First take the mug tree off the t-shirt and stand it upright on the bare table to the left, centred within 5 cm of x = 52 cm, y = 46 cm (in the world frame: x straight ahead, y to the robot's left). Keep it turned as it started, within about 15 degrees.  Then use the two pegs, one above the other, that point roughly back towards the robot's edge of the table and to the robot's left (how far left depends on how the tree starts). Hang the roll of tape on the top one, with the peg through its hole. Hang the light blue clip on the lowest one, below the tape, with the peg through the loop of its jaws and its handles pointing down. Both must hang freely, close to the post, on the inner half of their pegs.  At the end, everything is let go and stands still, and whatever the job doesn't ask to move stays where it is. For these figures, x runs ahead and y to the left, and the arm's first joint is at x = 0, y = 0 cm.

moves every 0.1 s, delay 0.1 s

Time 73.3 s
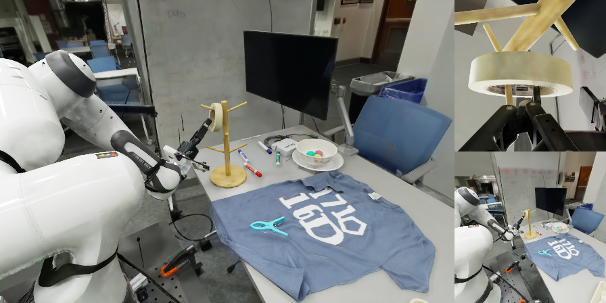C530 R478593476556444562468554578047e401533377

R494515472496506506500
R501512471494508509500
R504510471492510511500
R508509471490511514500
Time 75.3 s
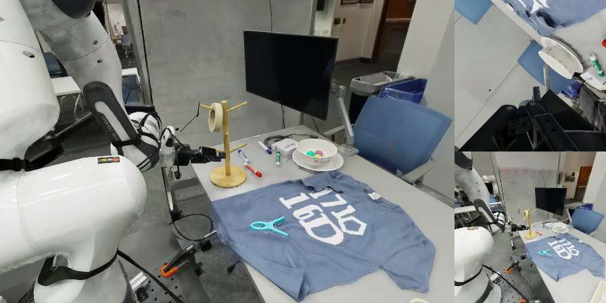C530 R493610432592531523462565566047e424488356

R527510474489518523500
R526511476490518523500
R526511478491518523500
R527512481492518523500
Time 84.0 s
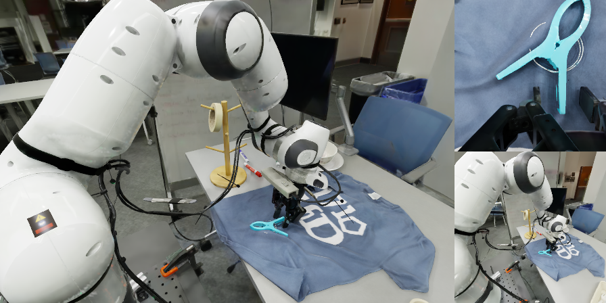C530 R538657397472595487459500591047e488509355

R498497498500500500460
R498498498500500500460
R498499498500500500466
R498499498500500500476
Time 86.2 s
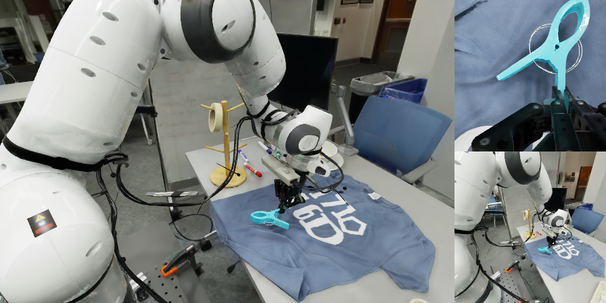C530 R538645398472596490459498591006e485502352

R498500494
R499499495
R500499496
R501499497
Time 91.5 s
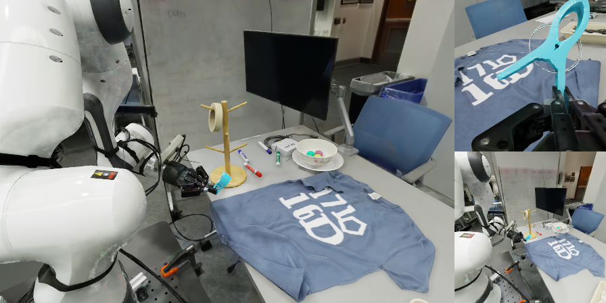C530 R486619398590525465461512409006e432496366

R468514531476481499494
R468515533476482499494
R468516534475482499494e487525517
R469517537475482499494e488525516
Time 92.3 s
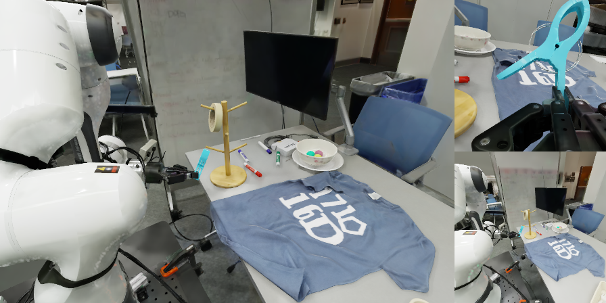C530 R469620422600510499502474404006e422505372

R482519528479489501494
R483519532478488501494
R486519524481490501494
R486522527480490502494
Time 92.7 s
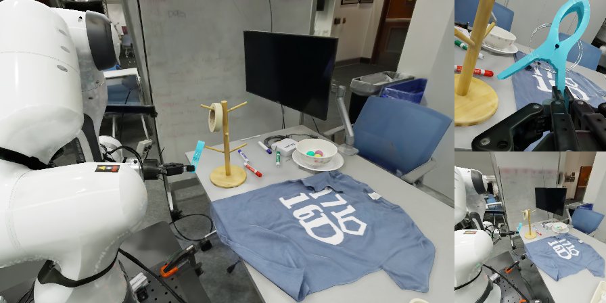C530 R465619432599508511513459410006e420507373

R487525529479489503494
R488525523481491504494
R491526523481491505494
R493526521482492505494
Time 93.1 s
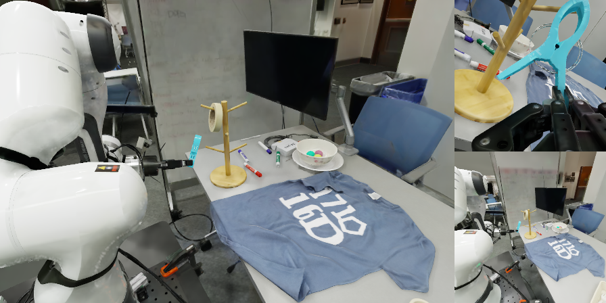C530 R462619441598509520521448418006e420509374

R496526518483493505494
R498526516484494505494
R499526513485494505494
R498526511486495505494
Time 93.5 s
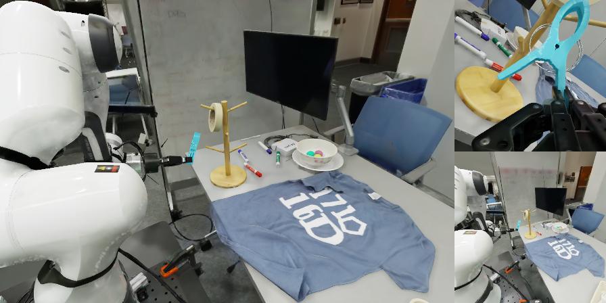C530 R461620447596512526527440425006e421509374

R498525509487495505494
R498524507488496505494
R498524507488497505494
R498524507488497505494
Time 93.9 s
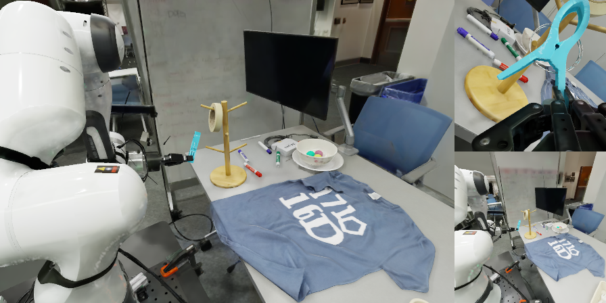C530 R461621451595513529531436430006e421509374

R498524507488496505494
R498523504490497505494
R498523501491498505494
R497522498492499505494
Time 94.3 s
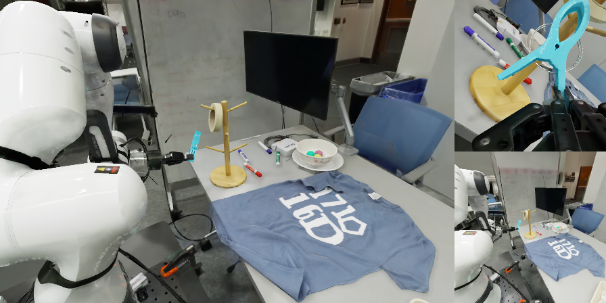C530 R462621453594515531532433433006e422509375

R497522498492499505494
R497522497492499505494
R497522497493499505494
R498519497494500504494
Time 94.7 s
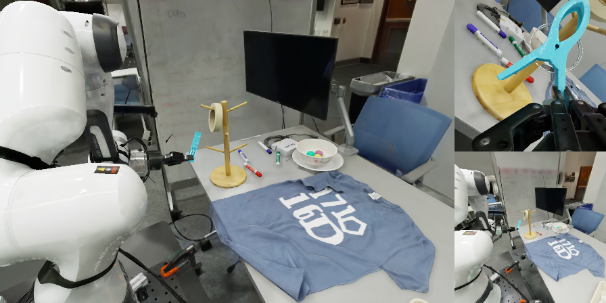C530 R461623454594517531534432435006e422509375

R499514496496500502494
R499509497
R498504498
R498501499
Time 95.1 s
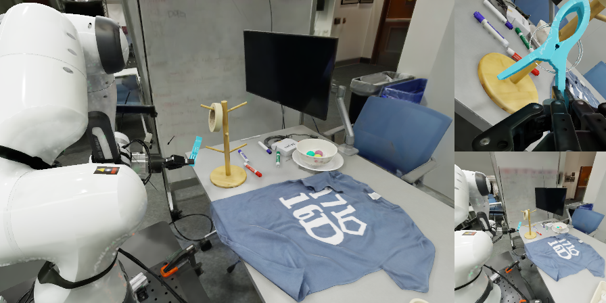C530 R461627453593521531536430438006e423510375

hold
hold
hold
hold
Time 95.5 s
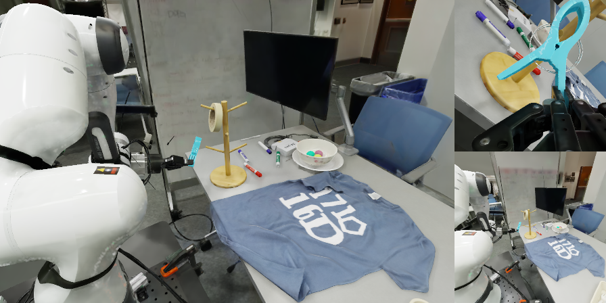C530 R461627453593521531536430438006e423510376

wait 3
R504501502
R509502505
R514505506
R519507507
R521510508
R521511510
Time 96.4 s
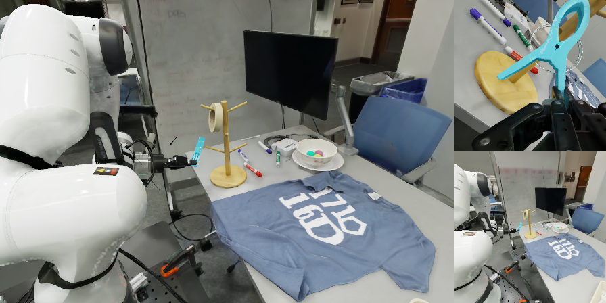C530 R464628453593521529535430437006e424510376

R520511511
R520511511500497500494
R521513509
R522513509501497500494
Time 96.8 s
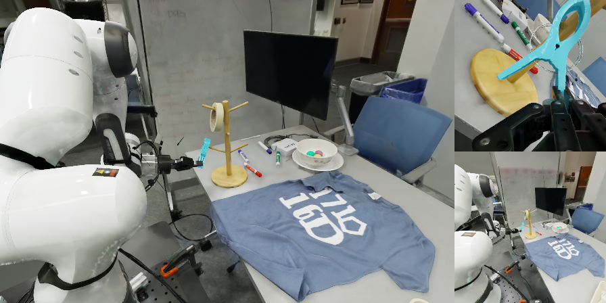C530 R470630454594521528534430438006e427512378

R521513509501497500494
R519513509501497500494
R513510509502497500494
R511510508502496500494
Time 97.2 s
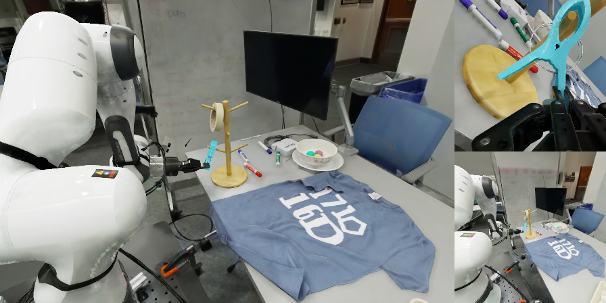C530 R477633454594521527534429438006e429514379

R509510508502496500494
R508509507503496501494
R508509506503497501494
R508509506503497501494
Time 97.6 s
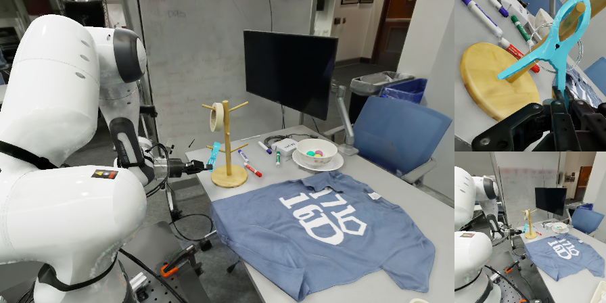C530 R479635454594521527534429439006e430516380

R508509506503497500494
R506508504503497500494
R504507501503497500494
R502505502503497501494
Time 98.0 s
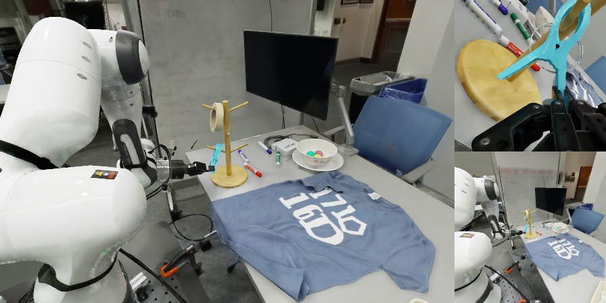C530 R481637454594521527534429438006e431517380

R501503503502496501494
R501502504502496500494
R501501504502496500494
R501501503502497500494
R501501503502497500494
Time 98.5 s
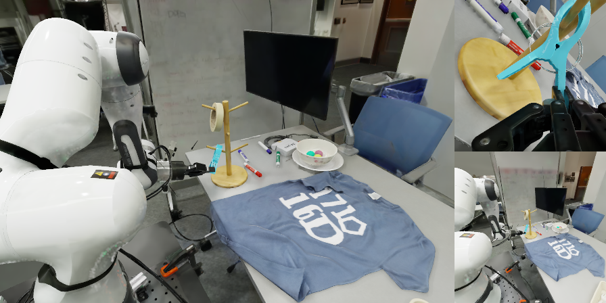C530 R481638454594521527534429438006e431517381

R501501502502497501494
hold
hold
hold
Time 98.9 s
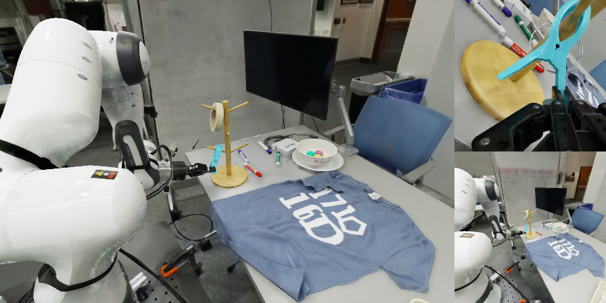C530 R482638455593521530536430438006e431517381

R498498500
R498497500
R499497500
R499497500
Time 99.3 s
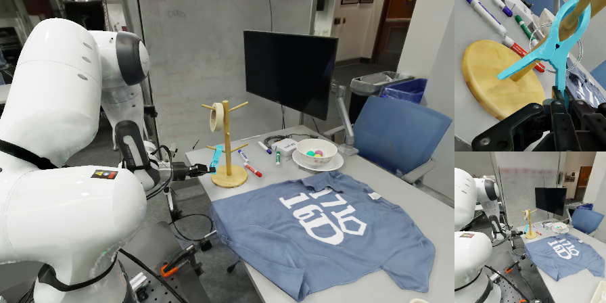C530 R482639455593521530536430438006e431517381

R500497500
R500497500
R501498499500500500540
R500498499500500500540
R500499499500500500540
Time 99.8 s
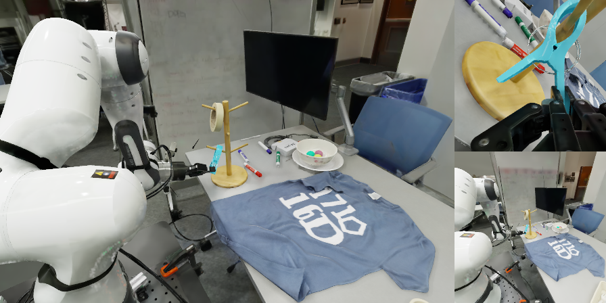C530 R482638455593521531536430438008e431517381

R500500499500500500535
R500501499500500500526
R500501499500500500517
R500501500500500500508
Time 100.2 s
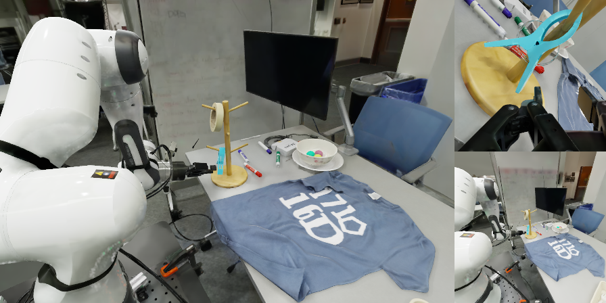C530 R482638454593521531536430438048e431517380

hold
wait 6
R494498499
R488496496
R477492492
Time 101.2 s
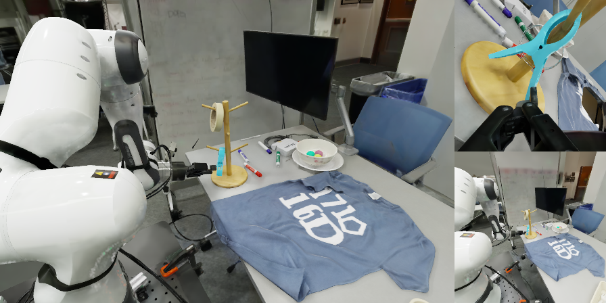C530 R481638454593521531536430438052e430517380

R469488487
R465481479
R465473472500503499500
R471466467500503498500
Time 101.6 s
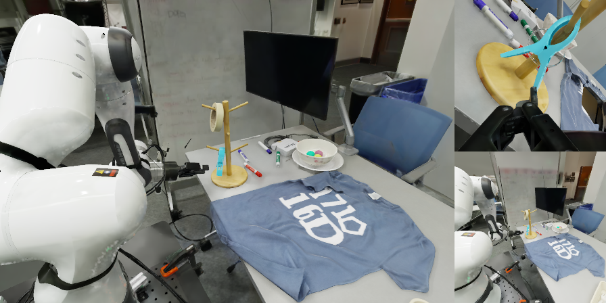C530 R473636453592522533539431439052e427514379

R476461464500503498500
R484464467500503499500
R490469471500503499500
R497478479500503499500
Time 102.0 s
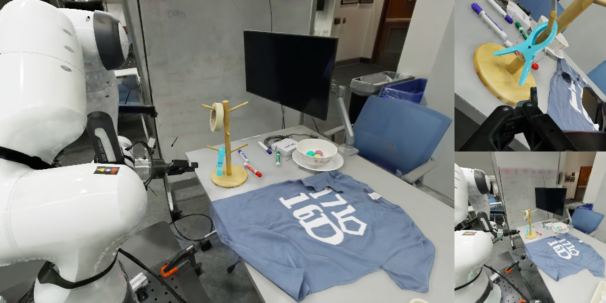C530 R465629448592522533538431439052e424508374

R500486484500504499500
R502491488499504498500
R501495491499504498500
R501495492499503498500
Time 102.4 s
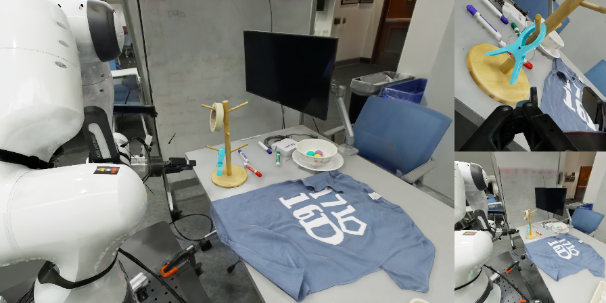C530 R464625444592522533539431439052e424503371

R501495492499503498500
R500496494
R500497496
R500498499
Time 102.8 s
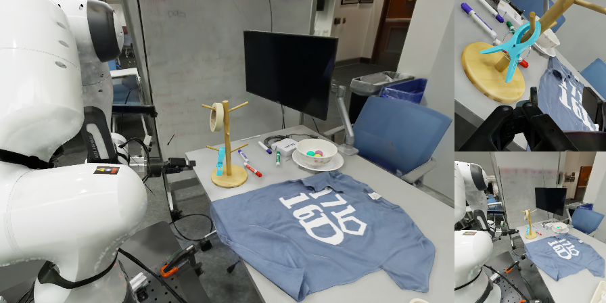C530 R464624442593521531536431438052e424503371

R501499500
hold
hold
hold
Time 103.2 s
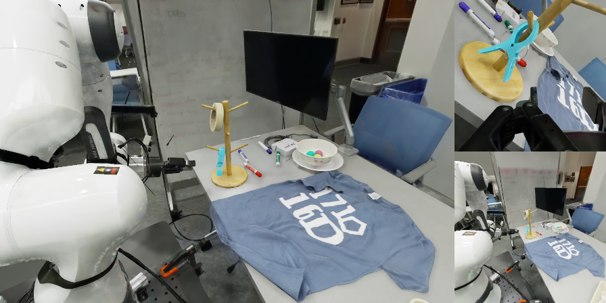C530 R464624442593521530536430438052e424503371

hold
hold
hold
hold
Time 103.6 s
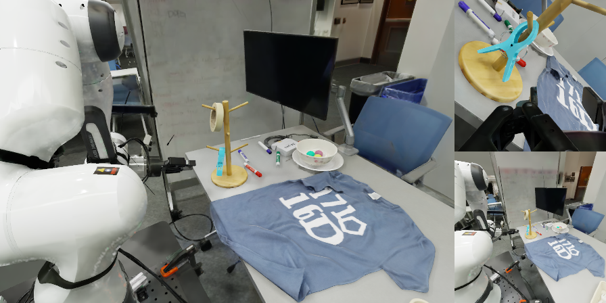C530 R464624442593521530535430438052e424503371

hold
hold
hold
hold
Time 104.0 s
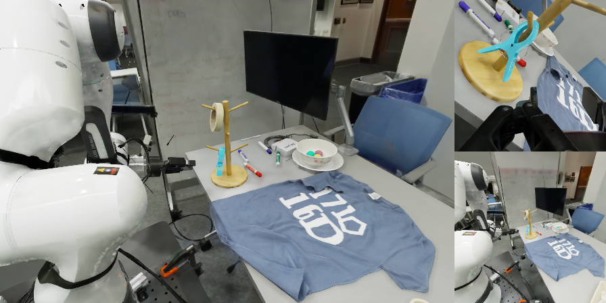C530 R464624442593521530536430438052e424503371

hold
hold
hold
hold
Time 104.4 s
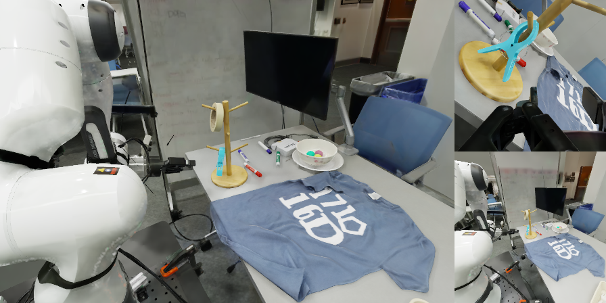C530 R464624442593521530536430438052e424503371

hold
hold
hold
hold
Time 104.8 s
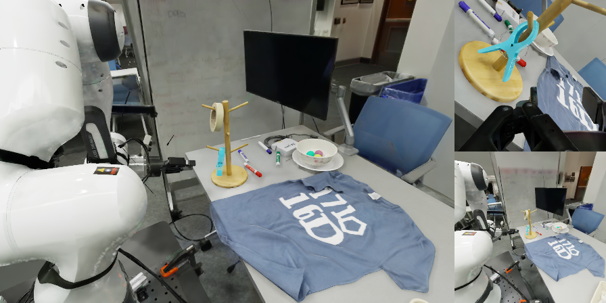C530 R464624442593521530536430438052e424503371

done
